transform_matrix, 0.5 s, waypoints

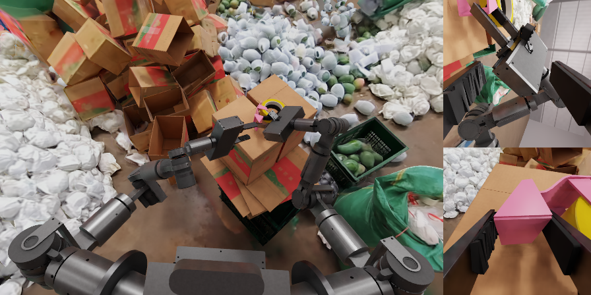R 618 -140 1121, 46 65 -60, 82 -57 0, 40. L 495 -85 1229, 53 -77 -35, 21 -29 93, 60. Camera -32 -8 2031, 49 2 -87, 6 -100 1
right matrix: 0.348 0.819 0.457 0.618 0.495 -0.574 0.652 -0.140 0.796 -0.001 -0.605 1.121; gripper: 0.040
left matrix: 0.820 0.209 0.533 0.495 0.573 -0.287 -0.768 -0.085 -0.007 0.935 -0.355 1.229; gripper: 0.060

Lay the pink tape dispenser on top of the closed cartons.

right matrix: 0.349 0.819 0.456 0.618 0.494 -0.574 0.653 -0.140 0.797 -0.003 -0.605 1.115; gripper: 0.000
left matrix: 0.820 0.207 0.534 0.495 0.572 -0.287 -0.768 -0.085 -0.006 0.935 -0.354 1.229
